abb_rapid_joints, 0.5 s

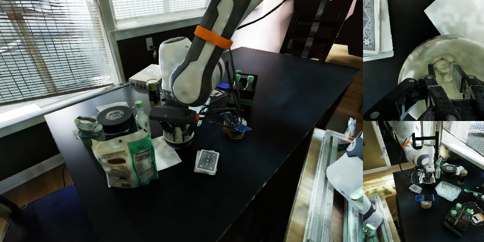R joints 17 27 -3 -131 3 157 77, 511 125 36, 0 0 -100, 91 42 0, 30. Camera 192 502 480, 51 -63 -59, -79 -61 -4
MoveAbsJ [16.6,26.8,-2.6,-130.9,3.2,157.3,77.4], vmax, fine, tool0;
g_MoveTo 30.4;

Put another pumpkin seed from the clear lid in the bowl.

MoveAbsJ [16.1,25.9,-2.5,-131.0,2.9,156.8,76.9], vmax, fine, tool0;
g_MoveTo 30.7;
